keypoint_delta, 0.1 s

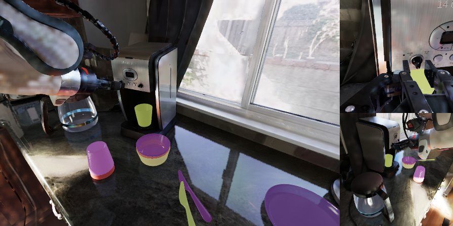R -187 188 570, 49 34 80, 86 0 -52, 27. Camera 426, 0 47 88, 100 -1 0

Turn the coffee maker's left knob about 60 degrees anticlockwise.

R497495496502498499495498504
